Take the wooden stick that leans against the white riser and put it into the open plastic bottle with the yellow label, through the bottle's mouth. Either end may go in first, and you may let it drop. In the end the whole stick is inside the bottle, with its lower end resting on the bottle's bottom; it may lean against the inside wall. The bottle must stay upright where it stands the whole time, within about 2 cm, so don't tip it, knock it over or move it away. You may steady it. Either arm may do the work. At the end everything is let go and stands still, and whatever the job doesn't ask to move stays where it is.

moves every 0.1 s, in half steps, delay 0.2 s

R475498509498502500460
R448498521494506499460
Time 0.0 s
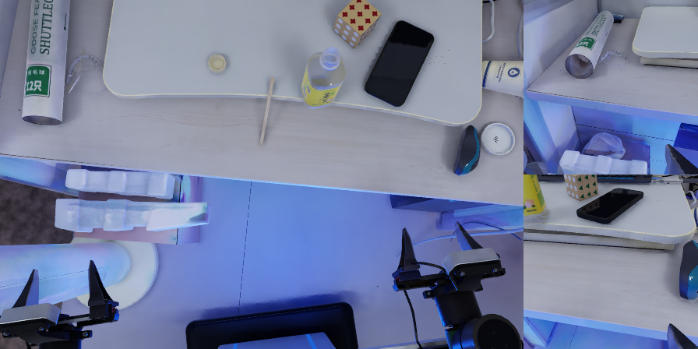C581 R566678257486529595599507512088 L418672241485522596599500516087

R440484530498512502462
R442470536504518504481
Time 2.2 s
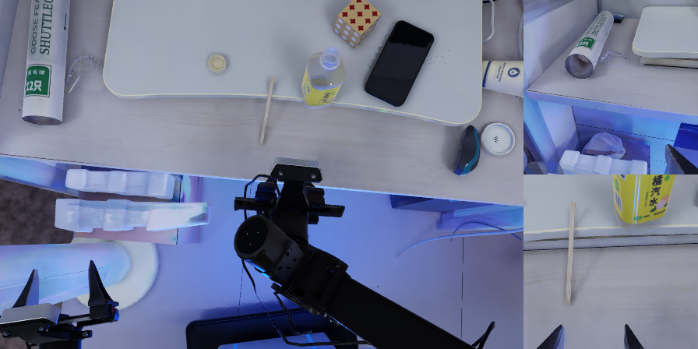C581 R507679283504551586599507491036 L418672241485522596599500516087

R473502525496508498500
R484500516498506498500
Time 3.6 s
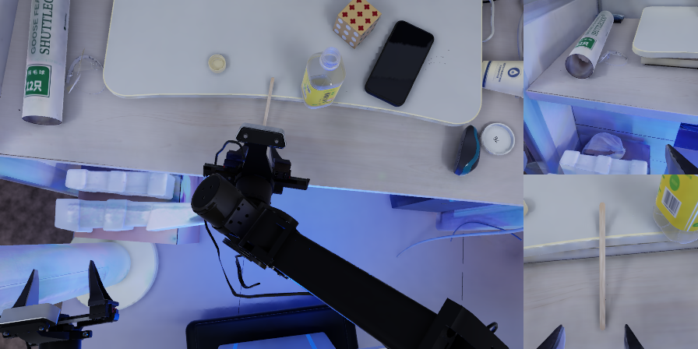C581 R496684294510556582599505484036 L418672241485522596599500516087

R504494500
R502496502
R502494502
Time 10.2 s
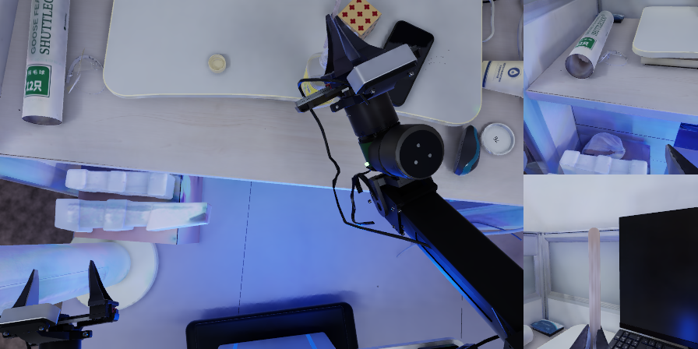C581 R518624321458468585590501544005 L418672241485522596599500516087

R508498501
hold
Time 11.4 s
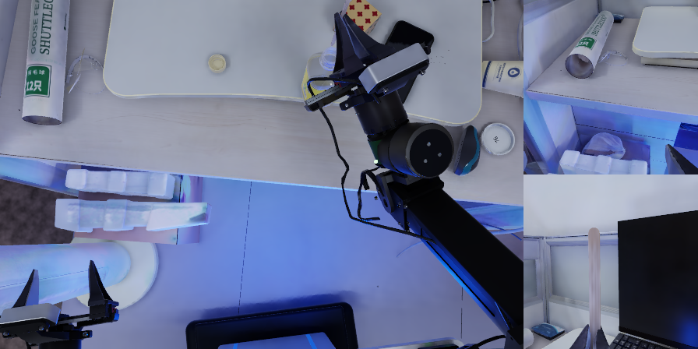C581 R520624321457466583589501546005 L418672241485522596599500516087

R500534498
R500540498
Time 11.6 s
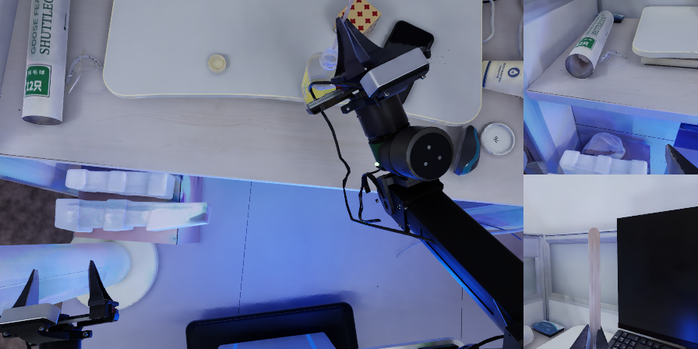C581 R521626320457466584589501546005 L418672241485522596599500516087

R500526498
R500518498
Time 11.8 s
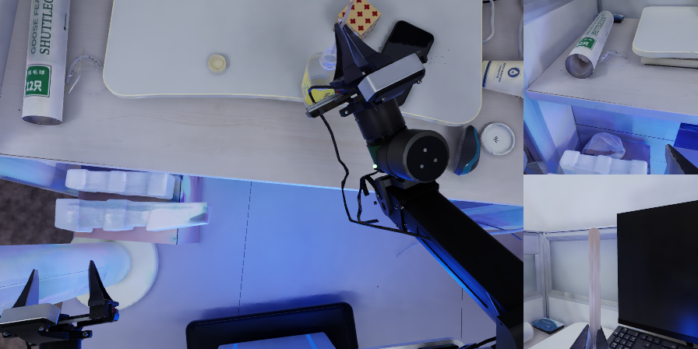C581 R521630320457466584589501546005 L418672241485522596599500516087

R500518498
R500524500
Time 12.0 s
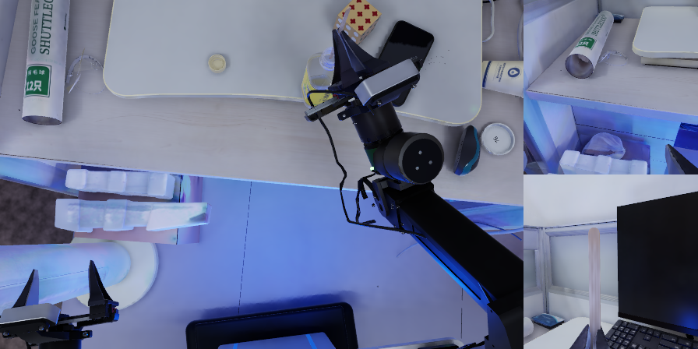C581 R521633320457466584589501546005 L418672241485522596599500516087

R500518500
R500510498
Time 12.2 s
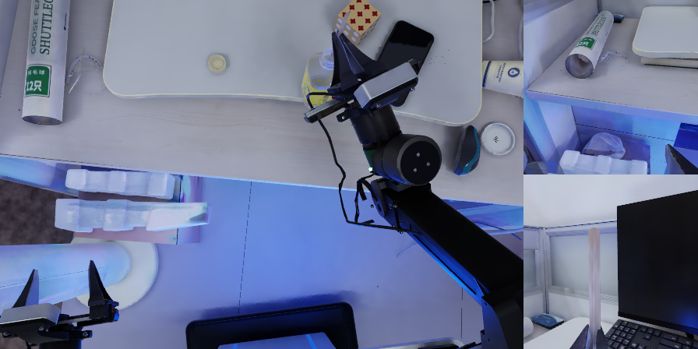C581 R521635320457466584589501546005 L418672241485522596599500516087

R502510498
R500512500
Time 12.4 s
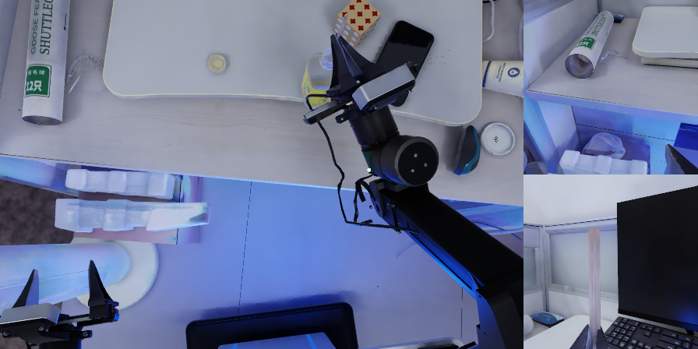C581 R521637320457466584589501546005 L418672241485522596599500516087

R500516500
R500514500
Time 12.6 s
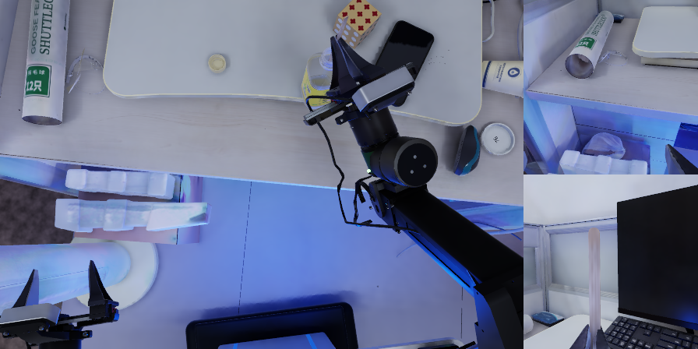C581 R521637320457466583589501546005 L418672241485522596599500516087

R500508498
hold
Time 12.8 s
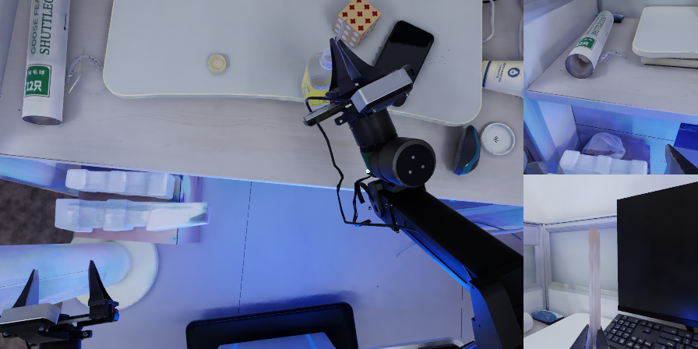C581 R521639320457466584589501546005 L418672241485522596599500516087

hold
hold
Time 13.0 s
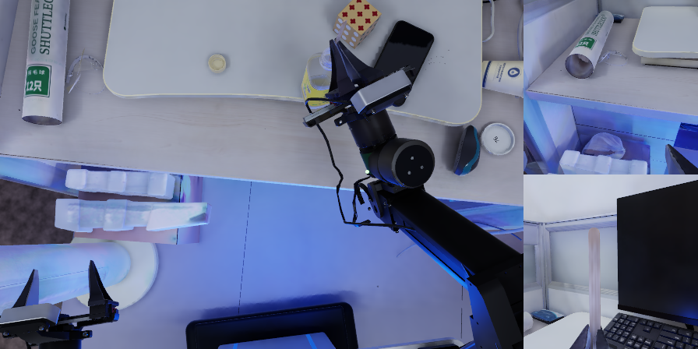C581 R521640320457466583589501546005 L418672241485522596599500516087

hold
R500500500502500500532
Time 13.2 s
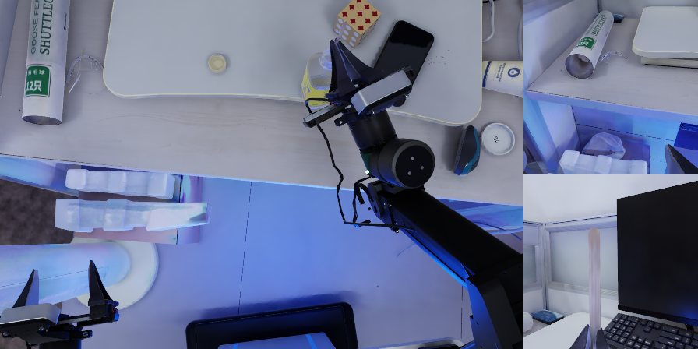C581 R521639320457466583589501546005 L418672241485522596599500516087

R500500500502500500532
R500500500500500500522
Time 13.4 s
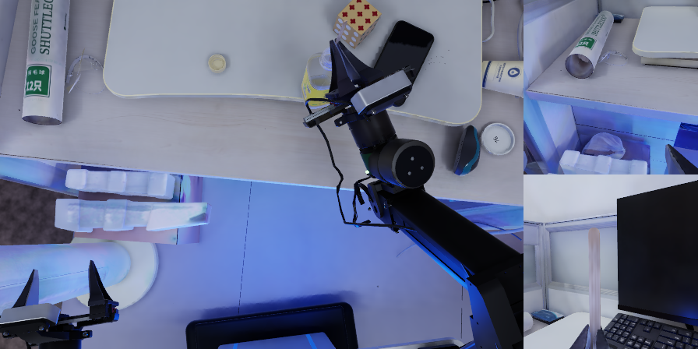C581 R521640320457466583589501546009 L418672241485522596599500516087

hold
hold
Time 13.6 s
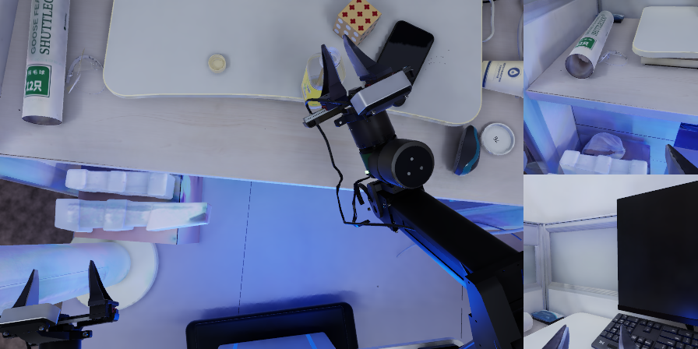C581 R521640320457465583589501546033 L418672241485522596599500516087

hold
hold
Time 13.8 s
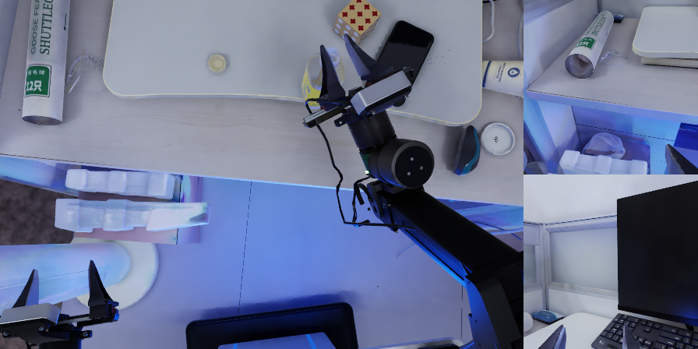C581 R521640320457465583589501546035 L418672241485522596599500516087

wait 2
R505494488
R513490475
R520484460
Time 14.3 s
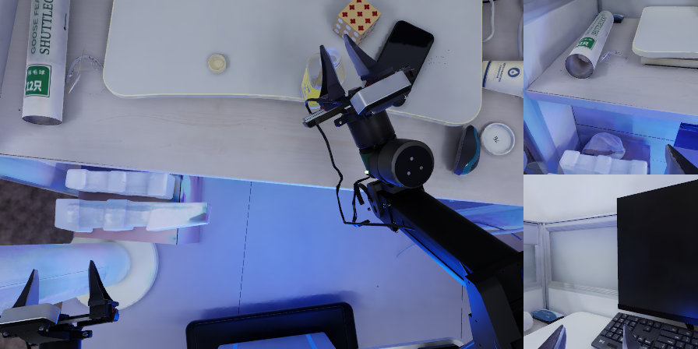C581 R521640320457466583589501546035 L418672241485522596599500516087

R523482456
R520482460
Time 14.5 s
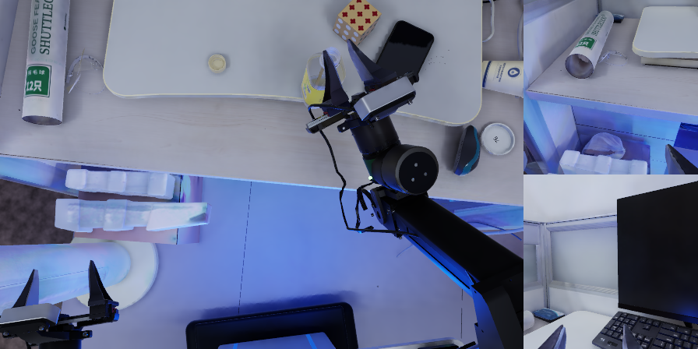C581 R523639317457466584589501546035 L418672241485522596599500516087

R518484468
R510490479
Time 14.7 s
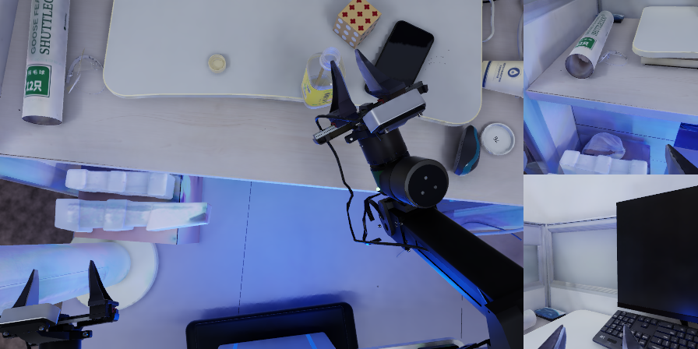C581 R525638313457466584589501546035 L418672241485522596599500516087

R510492483
R508494485
